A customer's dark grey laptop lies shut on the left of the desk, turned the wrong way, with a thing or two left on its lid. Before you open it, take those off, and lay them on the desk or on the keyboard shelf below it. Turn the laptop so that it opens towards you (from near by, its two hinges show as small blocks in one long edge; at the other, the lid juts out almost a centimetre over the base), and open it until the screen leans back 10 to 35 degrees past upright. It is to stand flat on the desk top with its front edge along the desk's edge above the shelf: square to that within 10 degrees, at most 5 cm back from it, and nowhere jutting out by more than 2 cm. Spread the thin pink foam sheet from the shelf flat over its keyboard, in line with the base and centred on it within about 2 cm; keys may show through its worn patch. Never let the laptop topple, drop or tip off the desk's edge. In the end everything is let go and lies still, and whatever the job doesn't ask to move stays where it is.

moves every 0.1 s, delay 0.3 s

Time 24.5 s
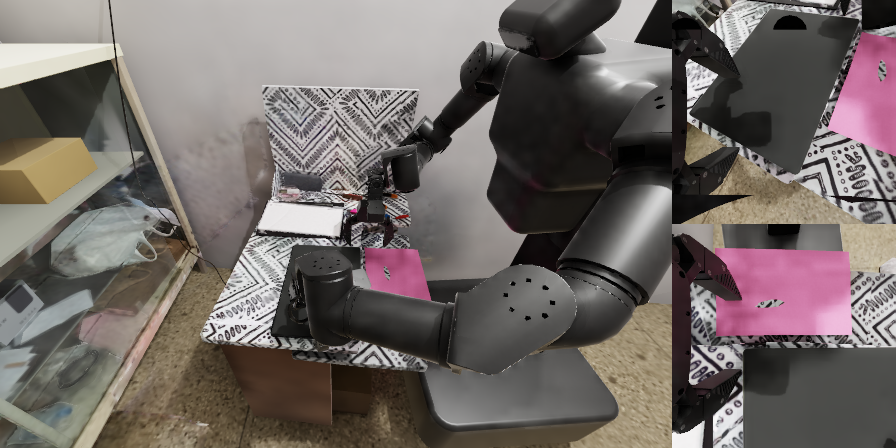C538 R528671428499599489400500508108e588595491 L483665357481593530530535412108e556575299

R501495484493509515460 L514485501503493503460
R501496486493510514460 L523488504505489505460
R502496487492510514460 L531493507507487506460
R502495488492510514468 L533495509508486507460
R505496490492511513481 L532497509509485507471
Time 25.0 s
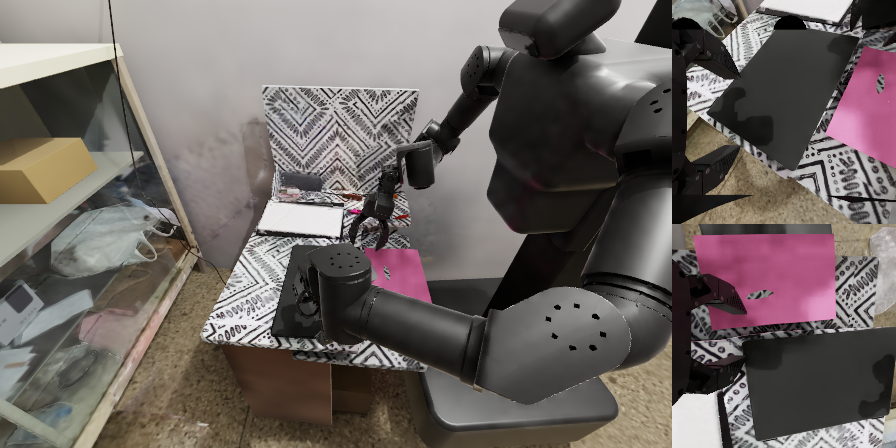C538 R525665424477596483404481520067e597597491 L485657355474591531537539416097e563575291

R506496491491511512492e555502481 L532498509509485506481
R508497494491512511500 L531499508508485506491
R508498497490513511500 L530500508508485507500
R511497500489513509500 L529502508509484506500
R513498505489514507500 L528504508509484506500
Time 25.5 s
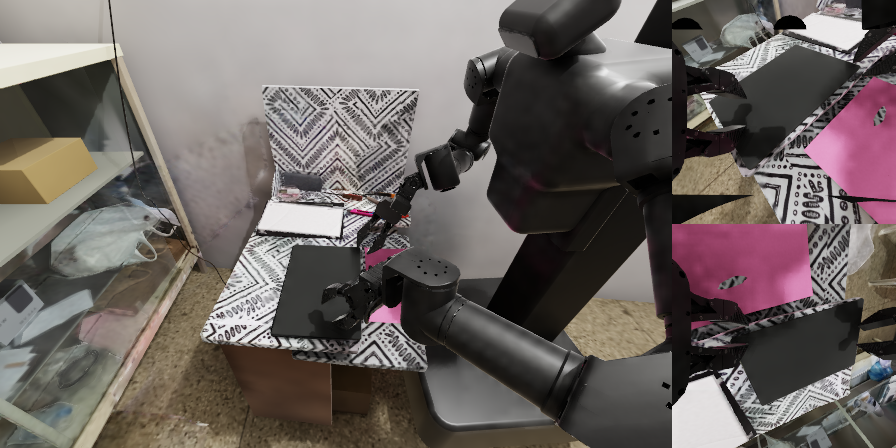C538 R523661419448583478418460541031e621600484 L498654357453582533552556435046e585579278

R516497510487514505500 L526505508508484506500
R519498514486513502500 L527507508508485505500
R522499523487512498500 L525509508508486505500
R521499524488510495500e525477508 L521509506507487504500
R516500521491507495500e515481511 L517508506506490503500
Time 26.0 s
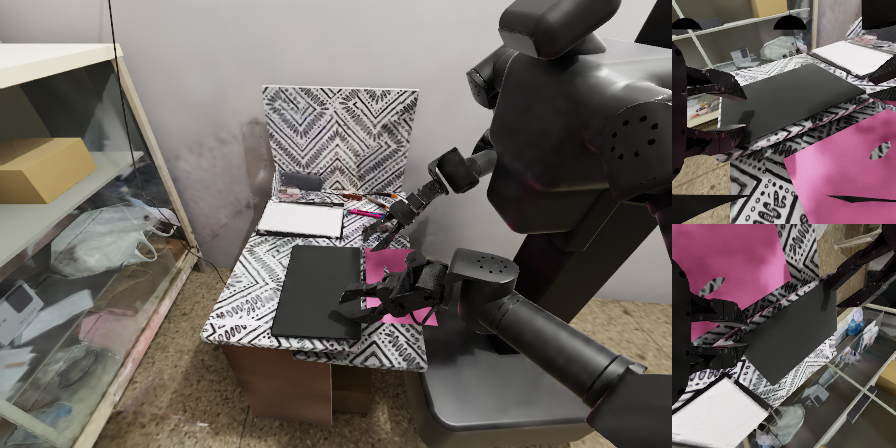C538 R528657419431568475437460567030e645594477 L509654359433569526559571461045e600584278

R512499517494504496500 L512506505504492502500
R510500514495503496500 L509506503503494502500
R509500512496502497500 L507505502503495502500
R507499510497502497500e503492509 L506505500502496501500
R506500508497501497500e501493510 L505503501501497501500
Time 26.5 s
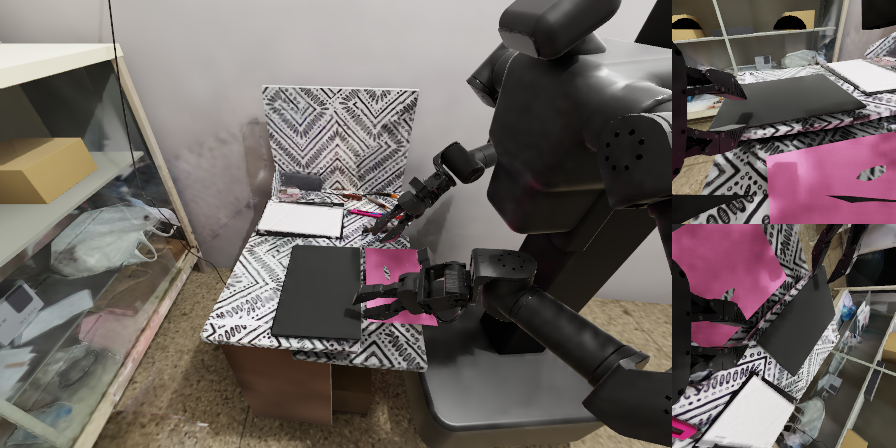C538 R536656428432568472445478580030e655584479 L516657361423561519558579481045e610592284

R503500506498501498500 L504503500501497501500
R504501505 L504503501
R504500504498501499500 L504503501501498500500
R504500504497501498500 L503502500501497501500
R504500506498501498500e500495507 L504503501501497501500
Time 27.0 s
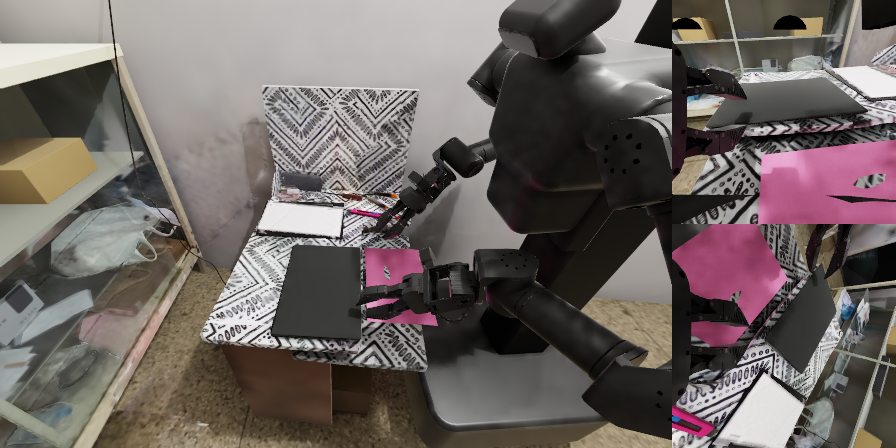C538 R539656432434569470446484583030e657581482 L517658362421559517557581487045e613594287

R502500504e499497507 L504503500
R501501502 L503502500
hold
hold
hold
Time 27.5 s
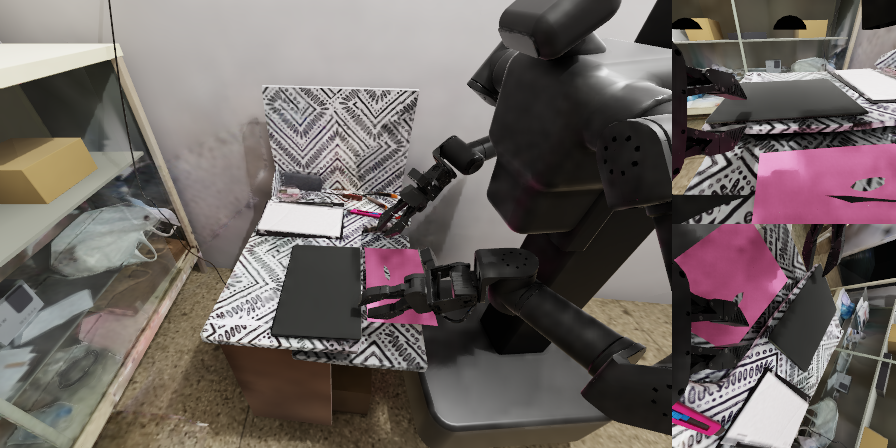C538 R540656434435569469447488584030e658579483 L518659362419557515556582490045e615596288

R500500500e500500501
R500499501498503500500e499499503
R499498503496507499500e499498505
R500498505496509498500e498497507
R501497507495511497500e497496510
R504498507494512496500e496495512
R507500509495513495500e496495512
R510503509496513493500e495495512
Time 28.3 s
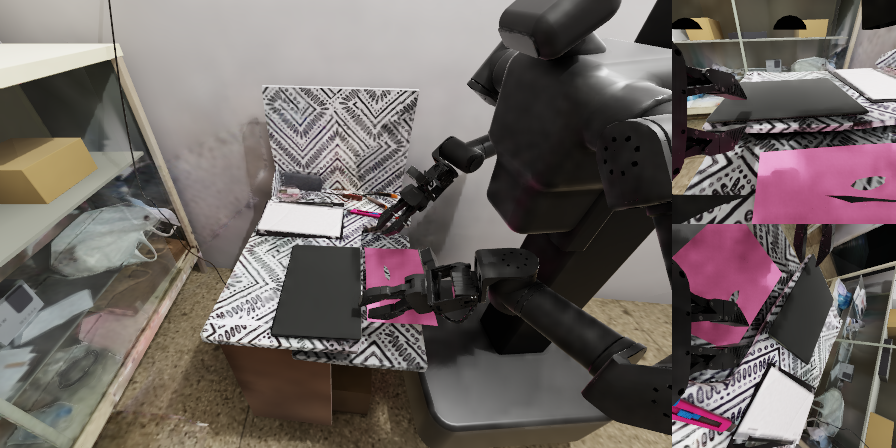C538 R540655436433569473457494590030e657578486 L519659362419557514557582490045e615596288

R514504508496513491500e495495512
R517505507496512491500e495495512
R518505507497510491500e495495511
R519505506499508490500e495496510
R517504504499507491500e495497508
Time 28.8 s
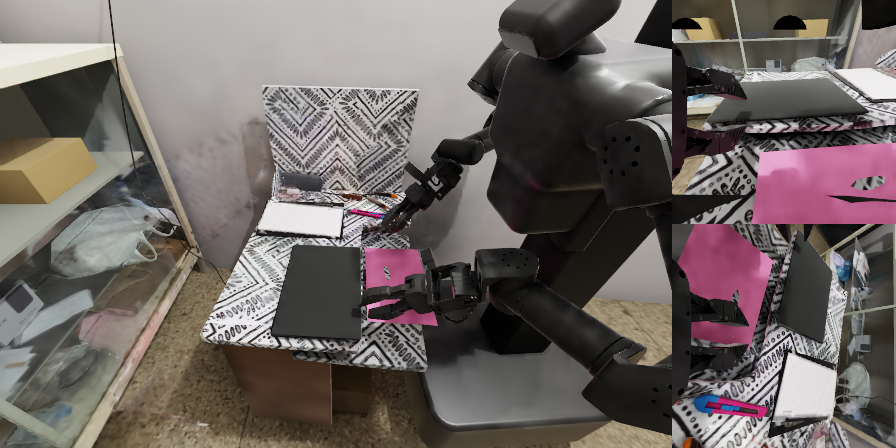C538 R545657440436575483481506598030e655576491 L519659362419557514557582490045e615596288

R512502502499505494500e497497506
R507501502500502497500e498498504
R503500501e499499502
hold
hold
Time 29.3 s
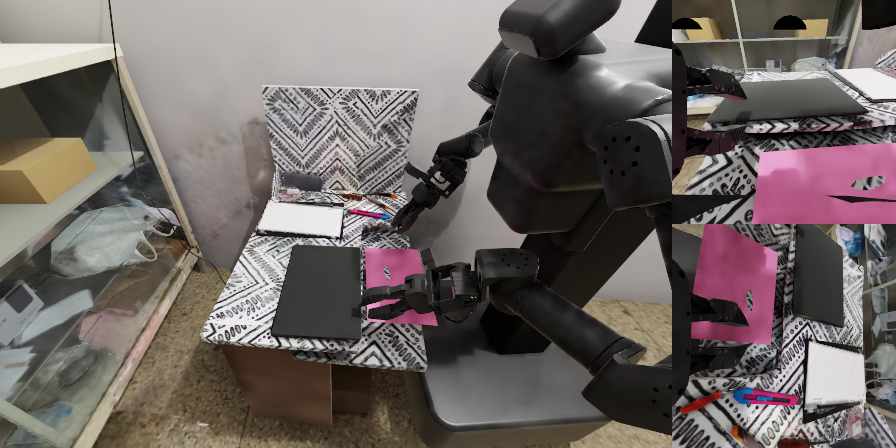C538 R553659443446583489495510599030e653574496 L519659362419557514557582490045e615596288

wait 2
L496506500
L493512501
L489510501
L487506500
L487502500
L488500500
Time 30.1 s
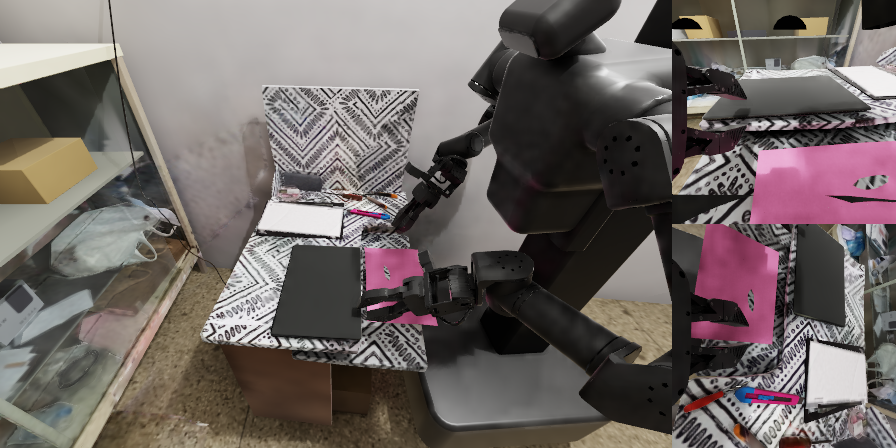C538 R554659443447584489495510599030e653574496 L517662362420558515557582490045e614597289

L490499501
L492500500
L496499500
L498496500
L498492500
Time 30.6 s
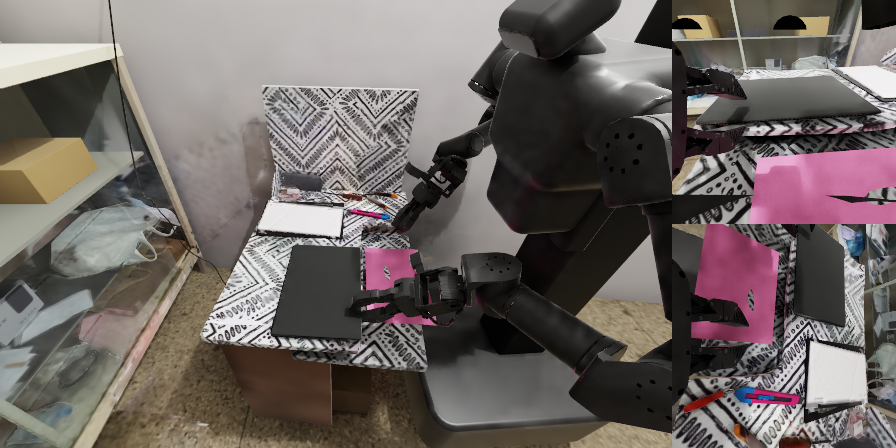C538 R554659443447584489495510599030e653574496 L513663362419557514557582490045e612598291

L498488500
L496481501
L495476501
L493468502
L491464502
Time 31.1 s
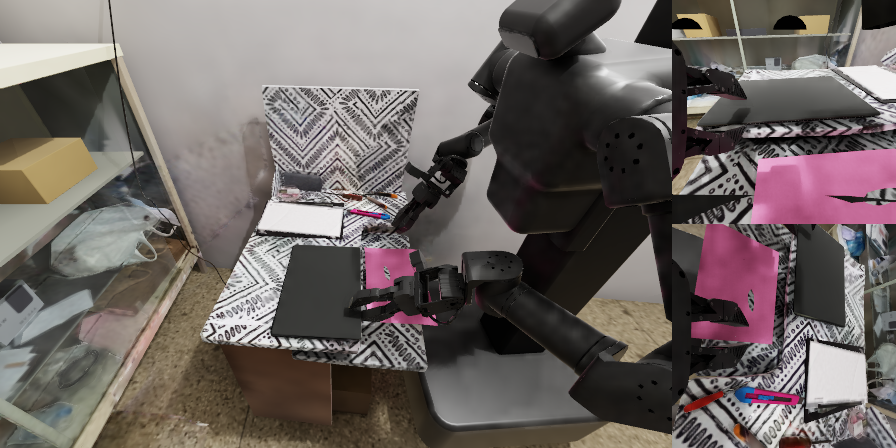C538 R554659443447584489495510599030e653574496 L513661362420559514558581489045e612597290

L492474502
L493486502
L494492501
L494492501
L494492501
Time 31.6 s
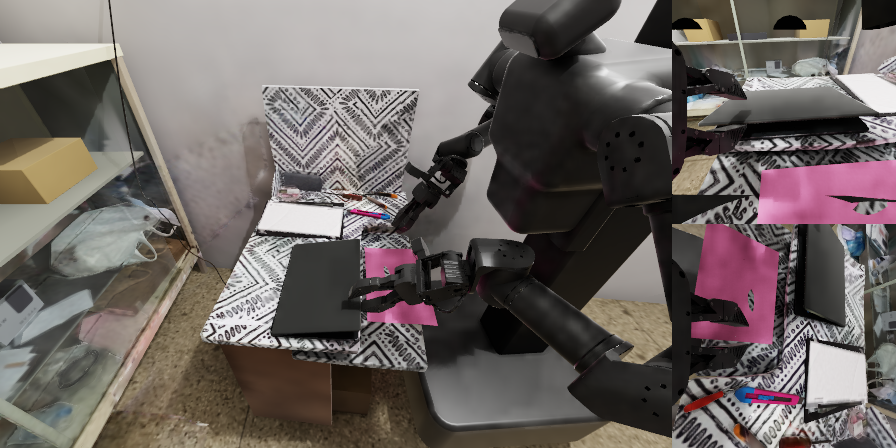C538 R554659443447584489495510599030e653574496 L512652362421559514558581489045e610596288

L494492501
L495493501
L495493501
L492482502
L489472502
L484461502
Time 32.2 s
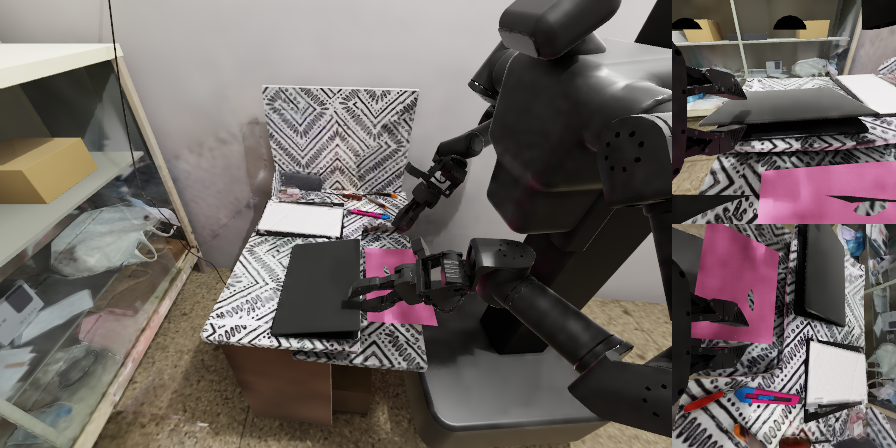C538 R554659443447584489495510599030e653574496 L512651362421559514558581489045e610596288

L480455502
L473451502
L469450502
L463451502
L460453503
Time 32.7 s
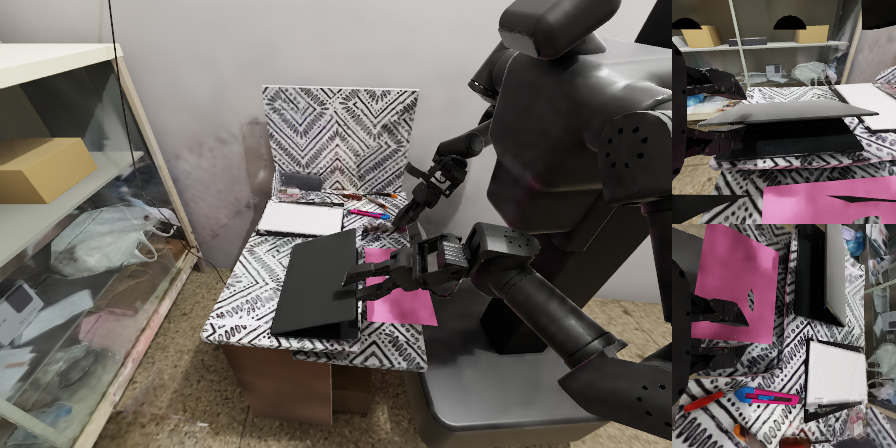C538 R554659443447584489495510599030e653574496 L507638362421560514559580489045e605595288

L457458503
L455462502
L457470501
L460477500
L465482500
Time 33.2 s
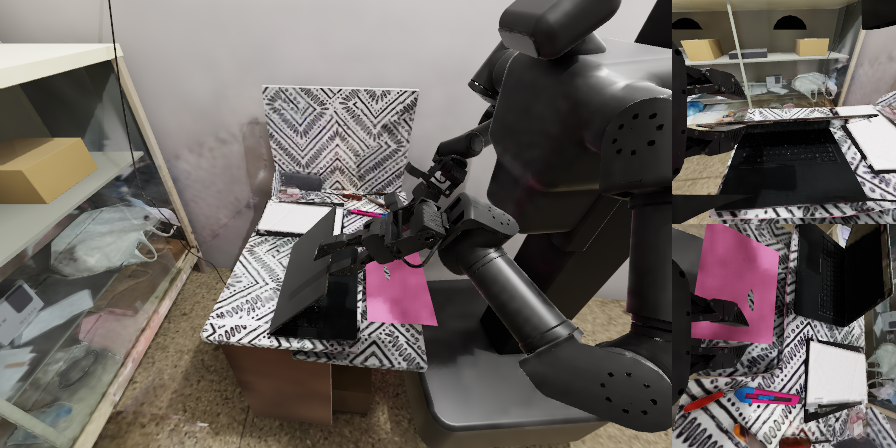C538 R554659443447584489495510599030e653574496 L490618364420559515558581489045e591595292

L465486500
L463488500
L465490500
L464493499
L462495500
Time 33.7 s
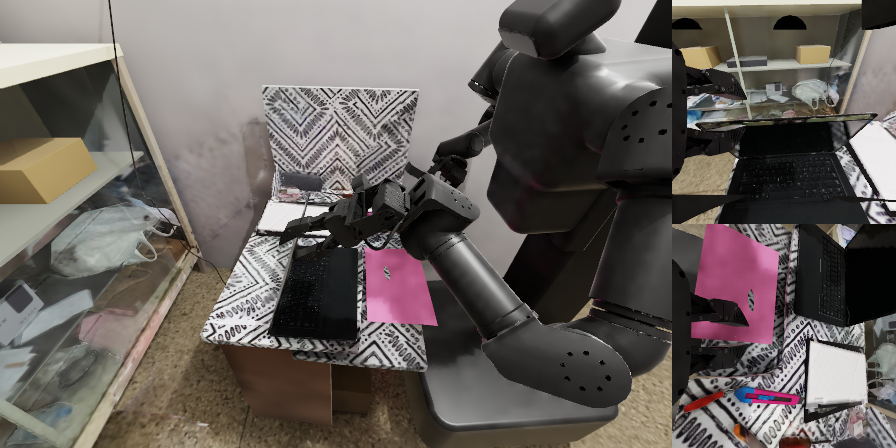C538 R554659443447584489495510599030e653574496 L472609366420558515557582489045e578594298

L465497499
L466500499
L465502499
L470503499
L475504498
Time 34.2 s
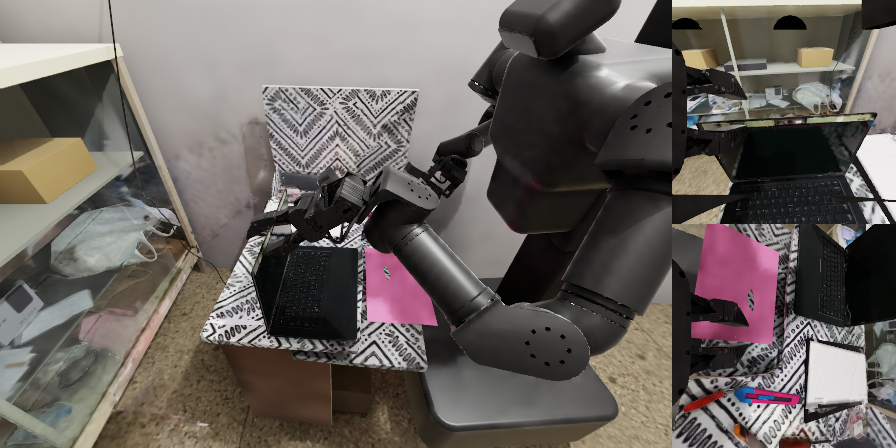C538 R554659443447584489495510599030e653574496 L455606367420558515557582489045e568591305

L479505498
L482505498
L485505499
L490504499
L493503499
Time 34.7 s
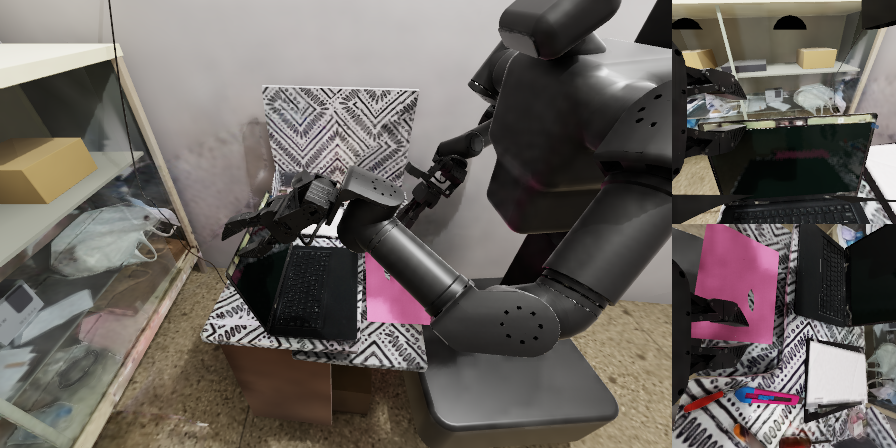C538 R554659443447584489495510599030e653574496 L442608367419557515556582489045e561588310

L493504499
L493504499
L494503499
L495503499
L495504500
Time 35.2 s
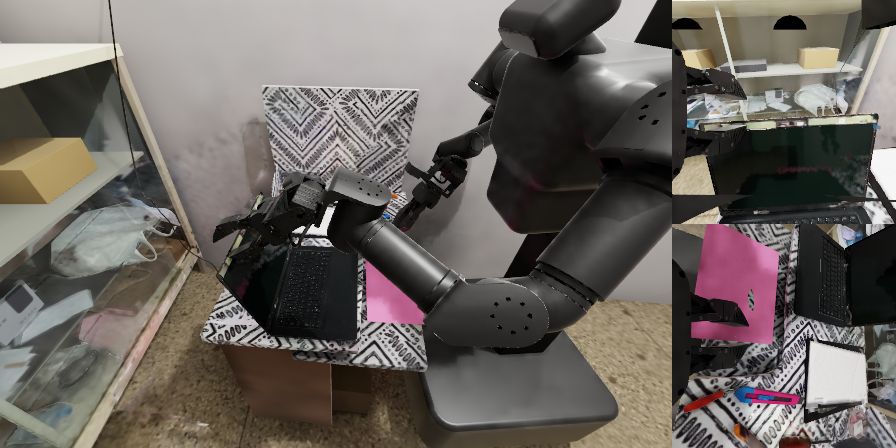C538 R554659443447584489495510599030e653574496 L438609367419557515556582489045e559587312

L495504500
L497503500
L499502500
hold
hold
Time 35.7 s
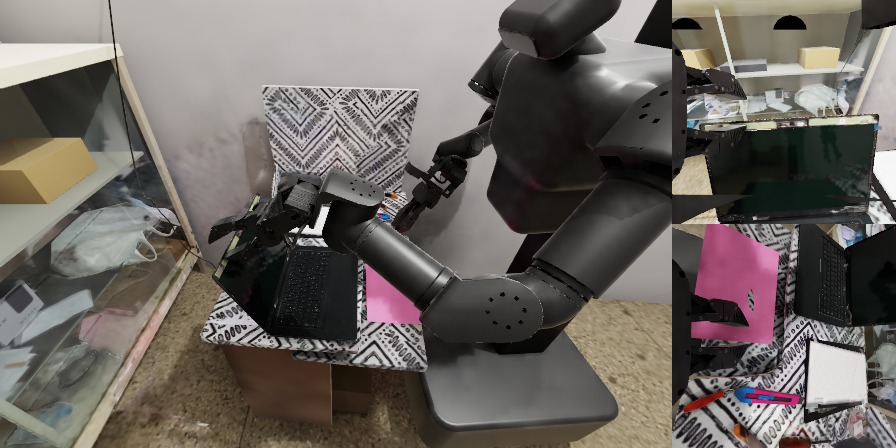C538 R554659443447584489495510599030e653574496 L435610367419557514556582490045e558586314

hold
L506502499
L512501499
L525503498499501499500
L534504499498502499500
L523503500
L523507503497505498485
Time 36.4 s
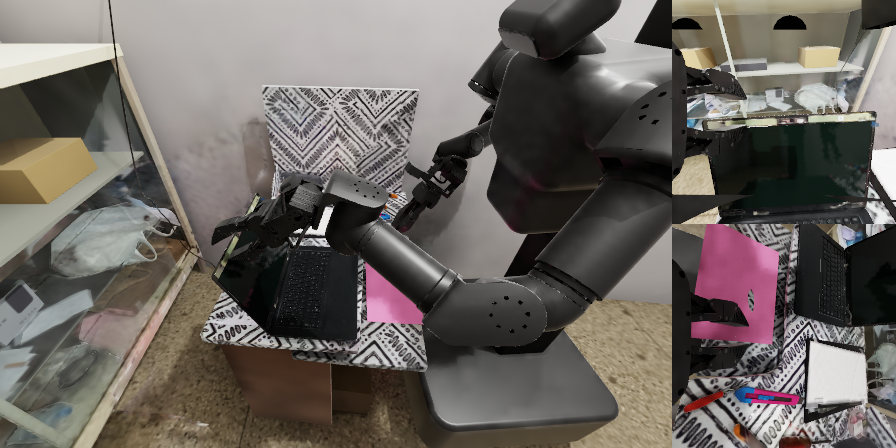C538 R554659443447584489495510599030e653574496 L440610367420558514557582489045e560588311

L530512501494508497485
L530514501493508497489
L530514502493509497495
L533515502492511496500
L533517501492510496500
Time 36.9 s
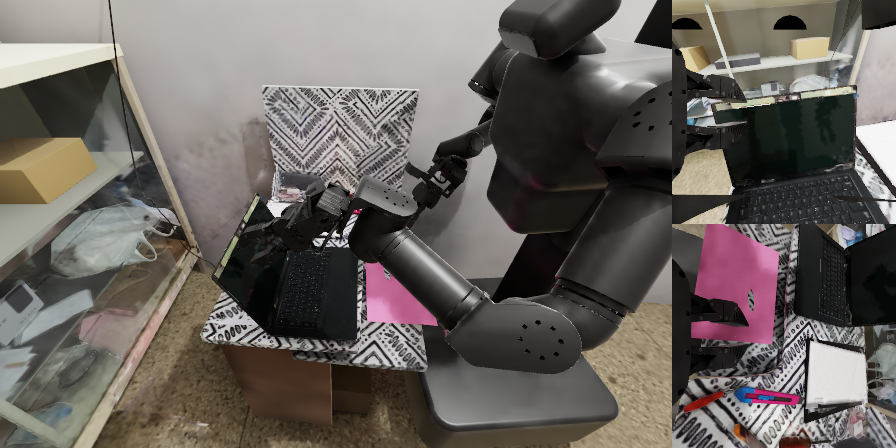C538 R554659443447584489495510599030e653574496 L452614366423561517558579480033e566590304

L533516502492510496500
L534517502491511496500
L531515502492510496500
L532516502492511496500
L535517502492511496500
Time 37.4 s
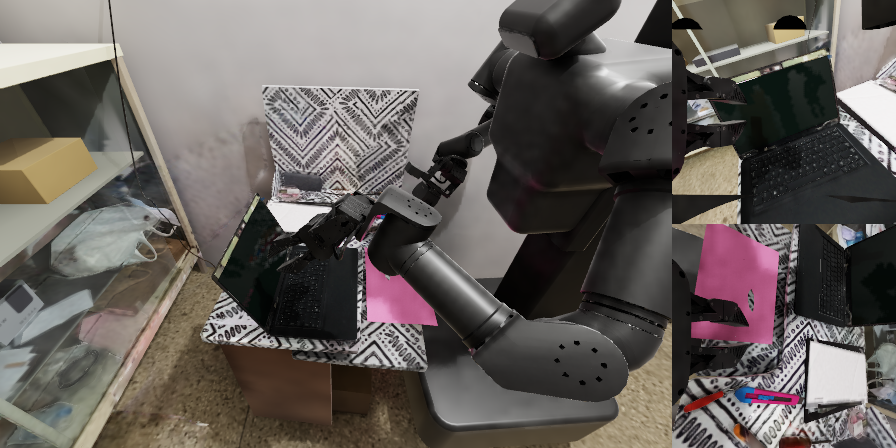C538 R554659443447584489495510599030e653574496 L467621367430568520557571459030e572588296

L533517501492510496500
L533516502492511496500
L533516501491511496500
L531515501492510496500
L532515502492510496500
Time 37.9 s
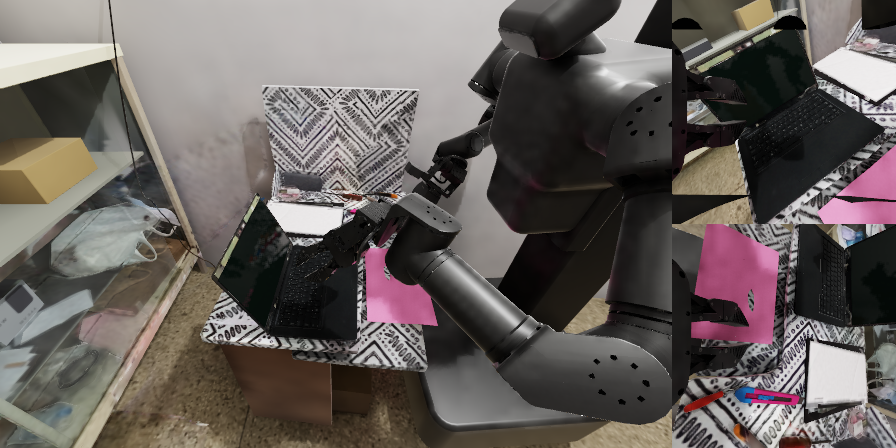C538 R554659443447584489495510599030e653574496 L483629367439576522552560439030e577586289

L534516500491511496500
L532516501492510496500
L532516500492510496500
L534516501492511496500
L532515501492510496500
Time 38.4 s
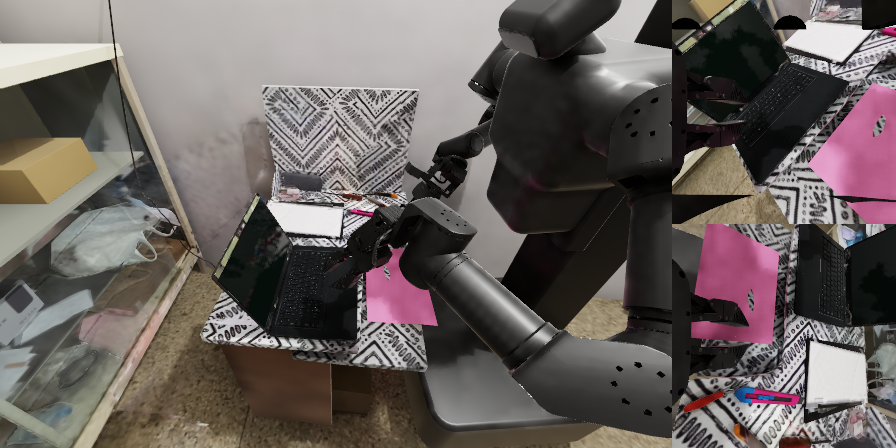C538 R554659443447584489495510599030e653574496 L500637367449583521542545421030e580584285

L532515501492510496500
L534516501491511496500
L532516500492510496500
L532515501492510496500
L534516500492511496500
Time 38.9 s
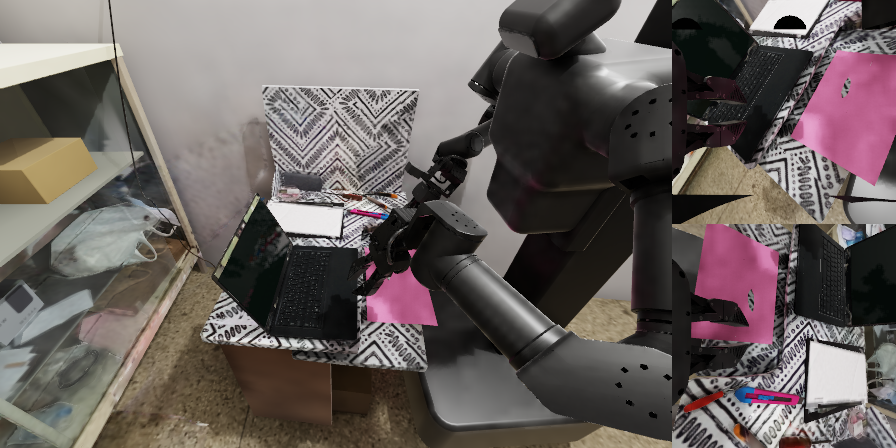C538 R554659443447584489495510599030e653574496 L514644367457589517530532410030e581584284

L533515502493511496500
L533515501492510496500
L533515501492510496500
L532514502493510496500
L520509501495506498500
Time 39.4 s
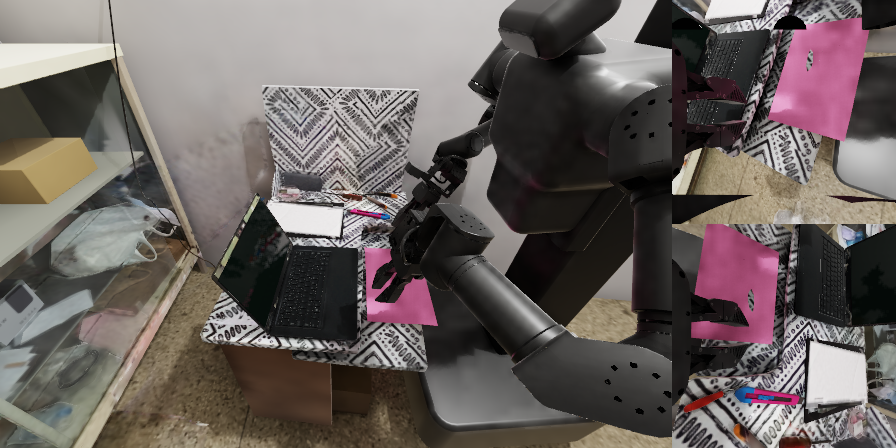C538 R554659443447584489495510599030e653574496 L529652367466593511515517403030e582585285

L516507502496505499500
L516507501496506498500
L517507501497505498500
L514506500497504498500
L512505500497503498500
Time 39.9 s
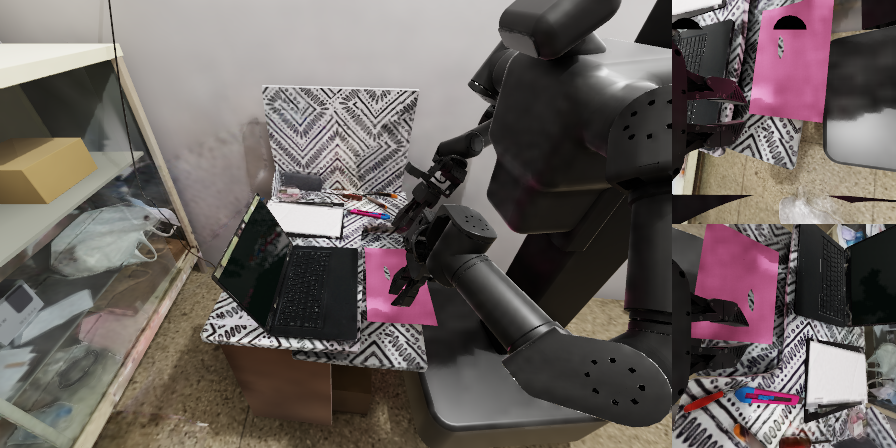C538 R554659443447584489495510599030e653574496 L540657368471595505503506400030e583588287

L509504501498503499500
L508504500
L508504499498502499500
L507503500e496498500
L507503500499502499500e495497500
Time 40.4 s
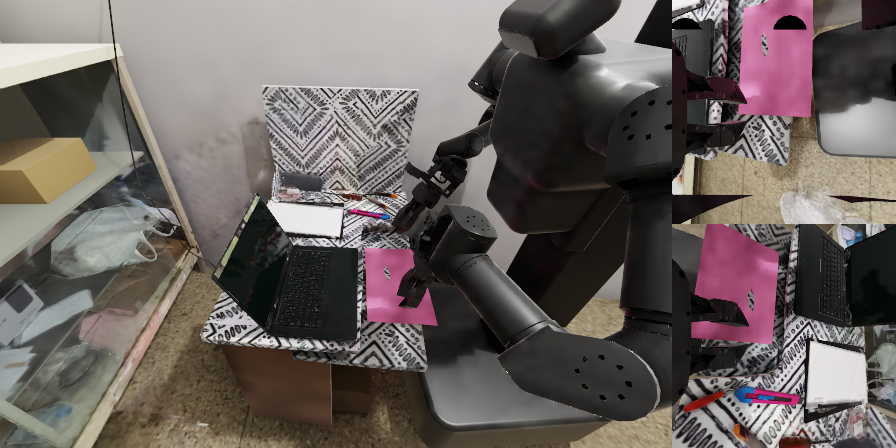C538 R554659443447584489495510599030e653574496 L545659368473596503497502400030e583589288

L505502499499502499500
L504501500
hold
hold
hold
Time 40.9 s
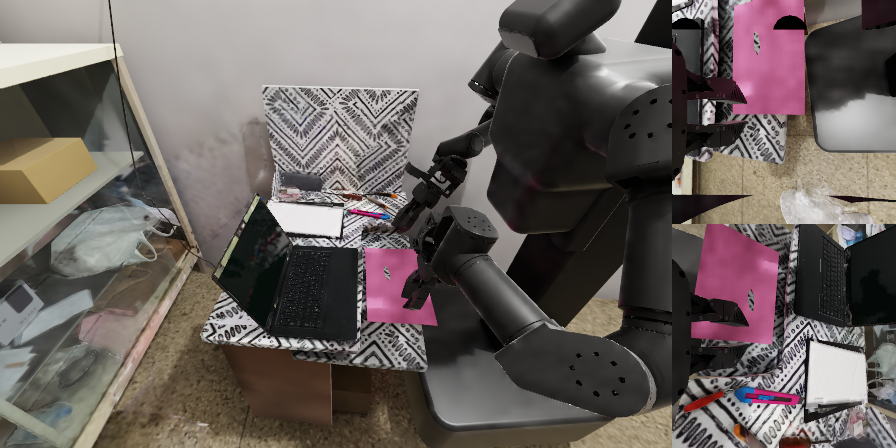C538 R554659443447584489495510599030e653574496 L548661368475597502494500400030e582589288

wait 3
R499515500 L501515501
R499530500 L501530501499499501500
R500526500 L504526499
R499523499 L504524500
R498526500 L500527500
R500528500 L502529499
R500525499 L502525498
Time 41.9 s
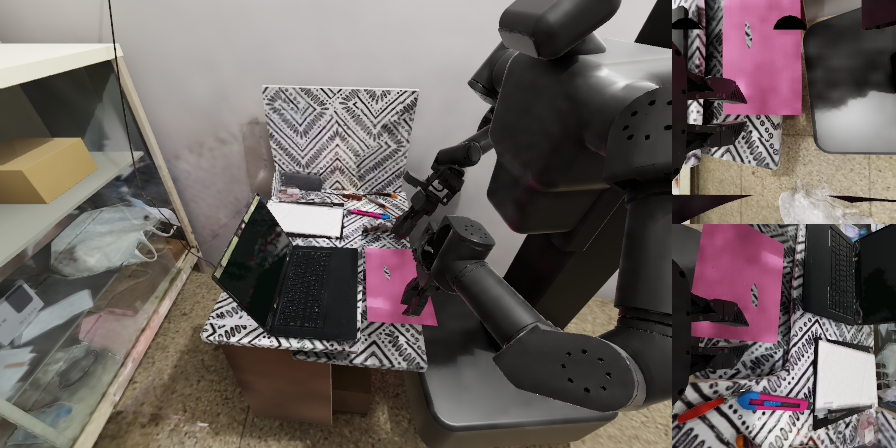C538 R553669443446584489495510599030e652577494 L548670368473596501494499400030e583591290

R499518499 L501518499
R500512499 L501513499
R499506499 L501507500
R499503499 L501503500
R498501500500499500470 L500501500501500500470
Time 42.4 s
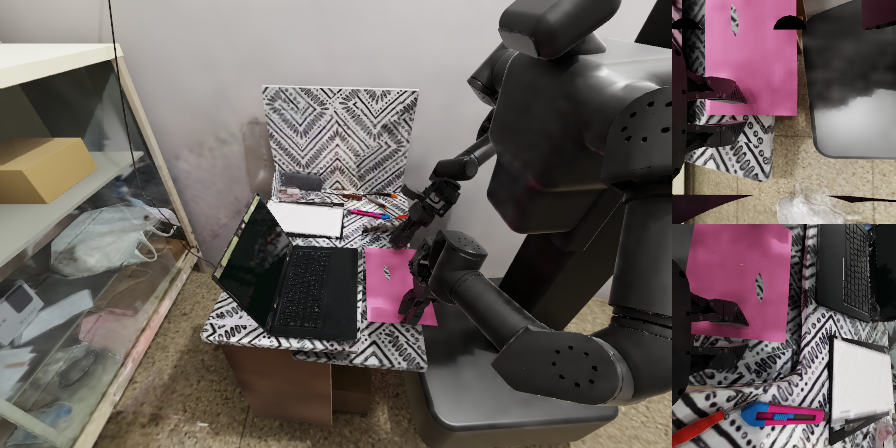C538 R554679443447584489495510599030e650581491 L549680368474597500494499400030e584593292

R499500500500499500470 L500501500501500500470
R499500500500500500479 L500501499500500500479
R499500499500500501492 L500500500500500500492
R499500499500500501492 L500500500500500500492
R500500499500500500492 L500500500500500500492
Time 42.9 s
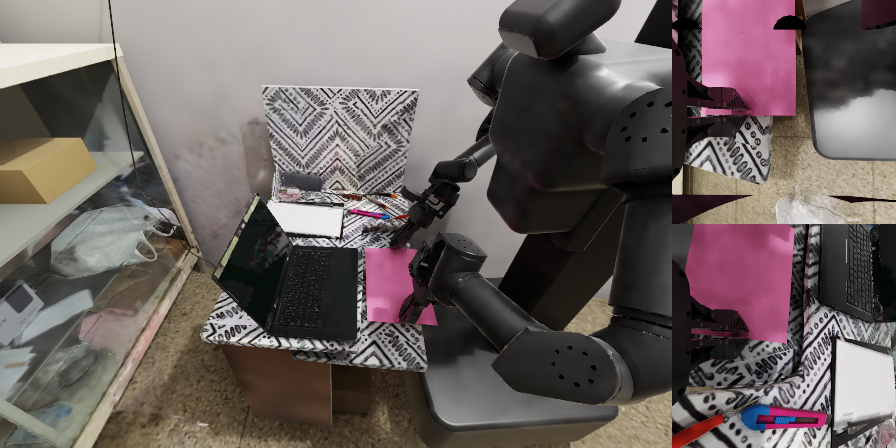C538 R554680443447584488494510599009e650581491 L549682368474597501494499400009e584593293

R500494498 L499495501
R500489498500501500492 L499489502
R502483496500502500492 L498482505500501500492
R503479495 L497478507500502500492
R501478495 L497477507
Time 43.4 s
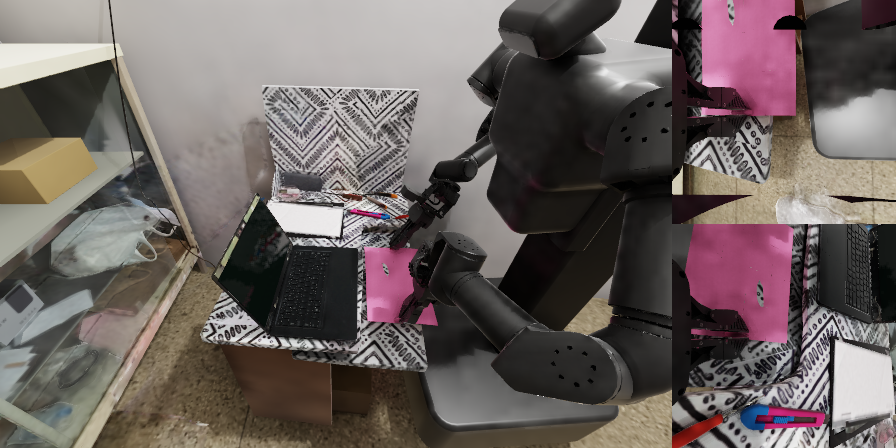C538 R553679443447584489494510599009e650581491 L549681368474597500494499400009e584593293

R500480497 L497478506
R500488499 L498487503
R501496501 L498494501e503501499
R501500502 Le504502499
hold
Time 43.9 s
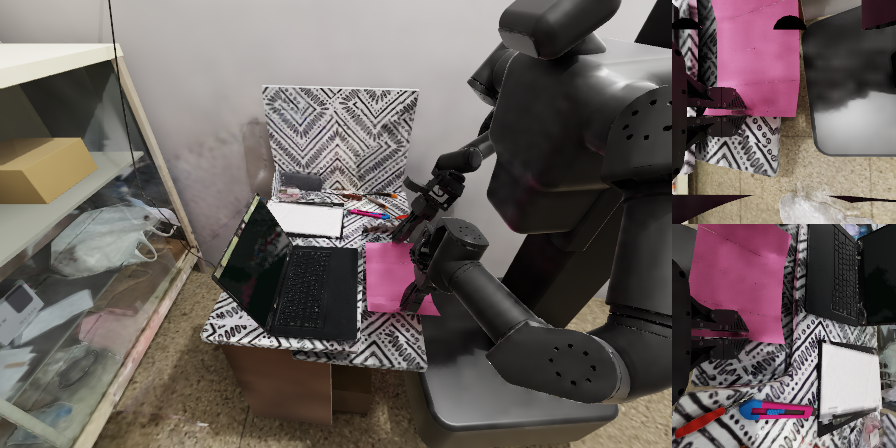C538 R554670441447584489496510599009e652579492 L548671370475597501493499400009e582592293

hold
hold
hold
hold
hold
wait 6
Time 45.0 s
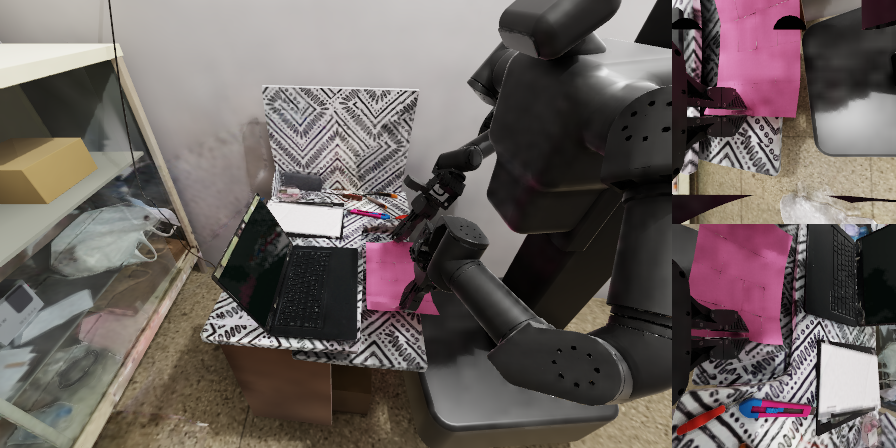C538 R554669441447584489496510599009e652578492 L548670370474597501493499400009e583593293

hold
hold
hold
hold
hold
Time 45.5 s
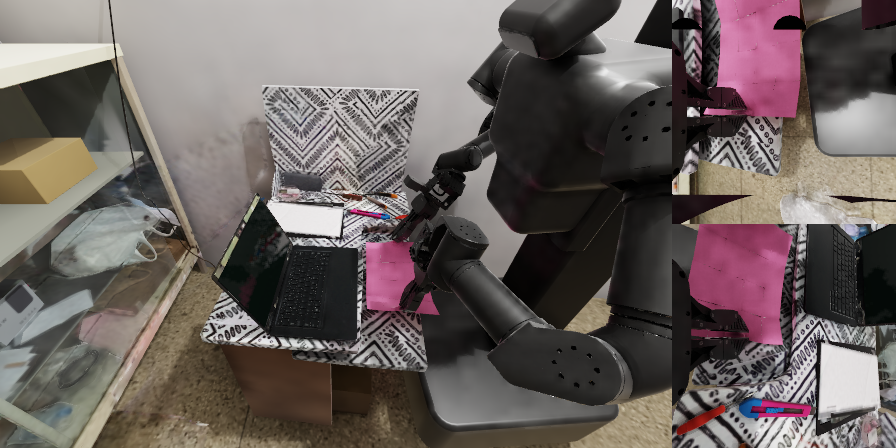C538 R554669441447584489496510599009e652578492 L548670370474597501493499400009e583592292

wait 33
R500482500 L500482500
R500464500 L500464500
R499454499 L497455501
R500455499 L498455501
R498455499 L496455501
R496455499 L494455500
R481470495 L480471495
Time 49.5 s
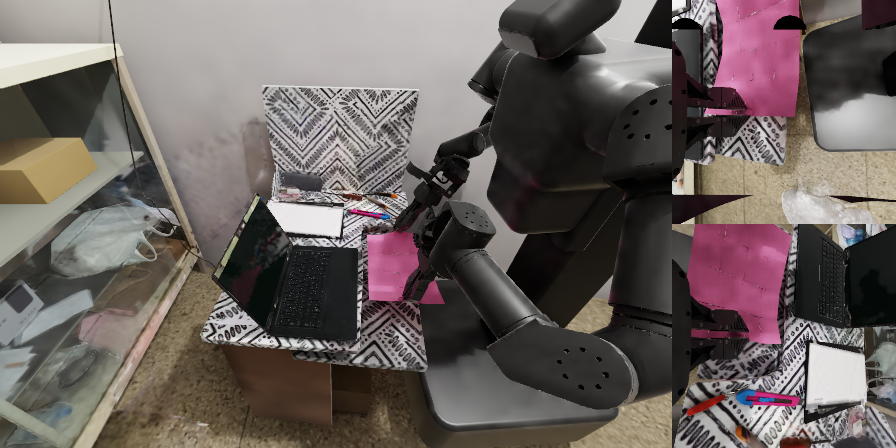C538 R554656441447584490496510599009e653575494 L549657370475597500492498400009e581590291

R468486491e468536496 L468486491e481479492
R463492490e463537496 L466495488e481478492
R463495489 L466497488
R463498487 L466500488
R463498488 L465501487
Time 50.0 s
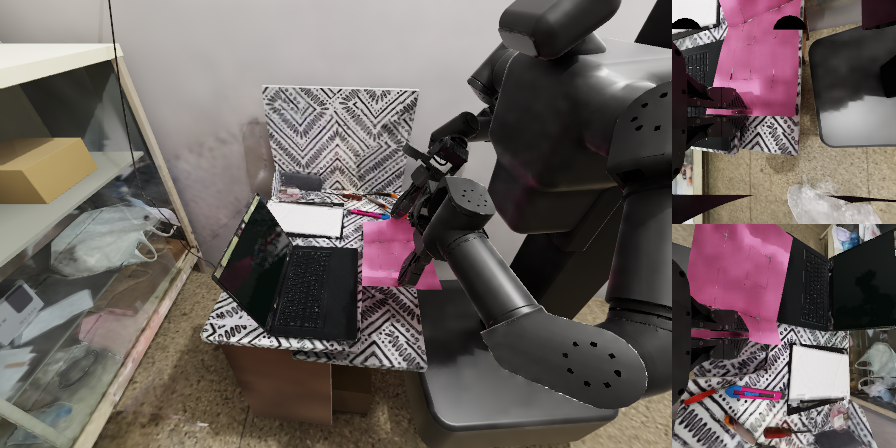C538 R548642439448585490497509599008e647581494 L541642368475597502492500400009e574584289

R463498487 L464501487
R462499487 L464501487
R464498487 L465500489e486485500
R464498487 L465500489e486485501
R464499486 L464500487
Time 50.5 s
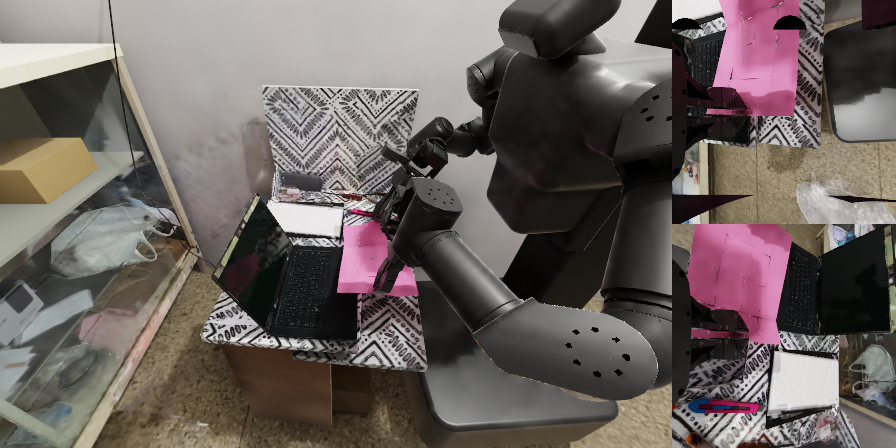C538 R531641434447584490496509600009e628596488 L525642363474597501492499400009e568578289

R465499486 L467501487
R465499486 L467500488
R464499486 L465500488
R466498487 L466500488
R466500487 L466502488
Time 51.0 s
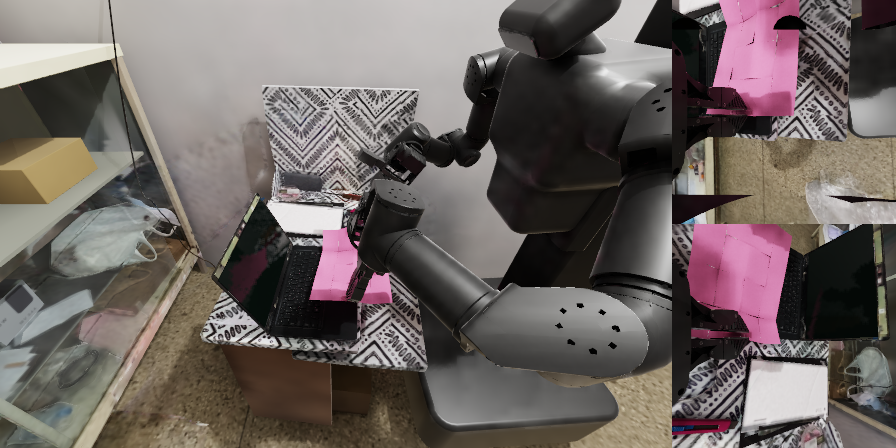C538 R514642429447584490496509600009e610603481 L508643358474597501492499400009e561572291

R465503487 L465505488
R468503488 L468505488
R480514491e485497501 L481517491
R491524494e496497507 L491526495
R498524499 L499525497
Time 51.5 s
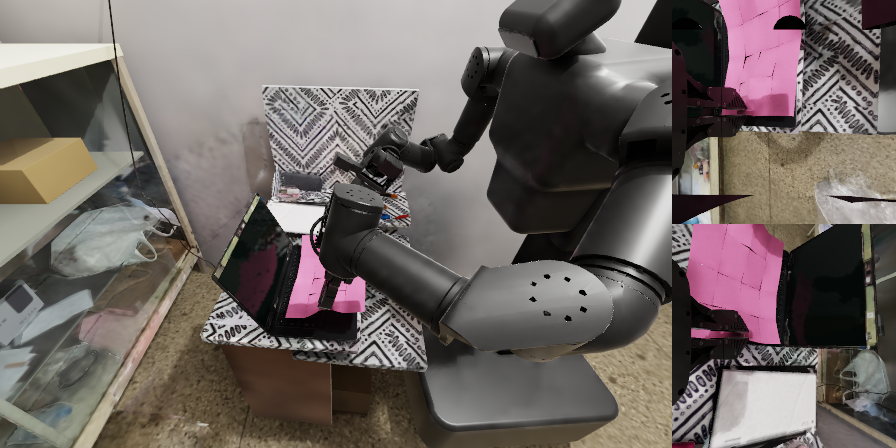C538 R497643424447584490496510599008e595604475 L491644353474597501492499400009e555569296

R501518500 L501519497
R501516501 L501516497
R502512501 L501512498
R502510500 L500509498e503507503
R502510500 L500509498e503507502
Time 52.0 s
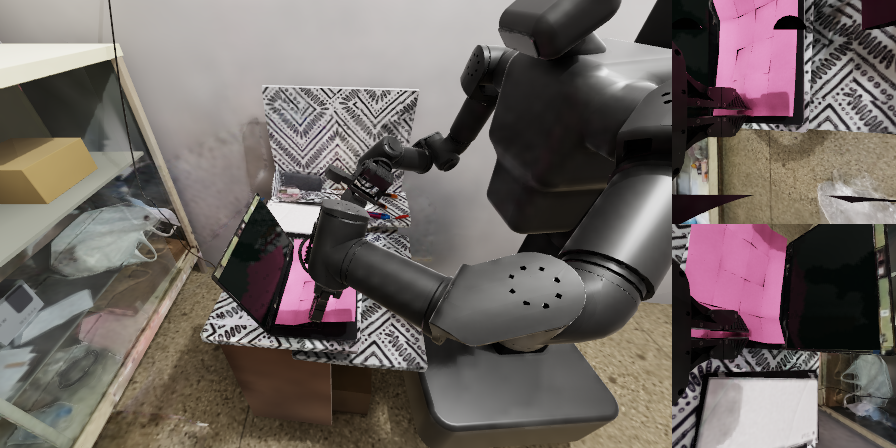C538 R492652423446584490496510599008e592604476 L487653351474597501492499400009e553570299

R503508499499500499518 L502507499501499499518
R503503498499500499518 L500503500501500500518
R501501497499499500515 L500501501501500500515
R500500498500500500506 L500501500500500500506
hold
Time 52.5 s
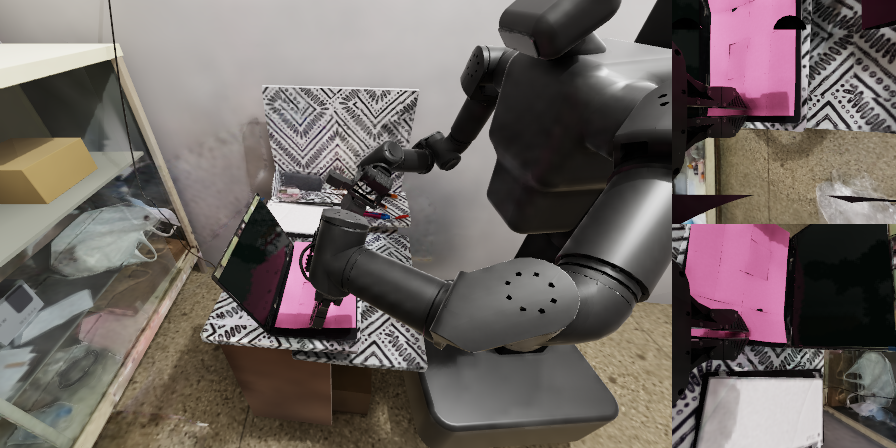C538 R493656424446584490497510599015e593604477 L487657350474597501492499400015e554573300

R501500498
hold
hold
R500492501 L500492497
R500484503 L500485495
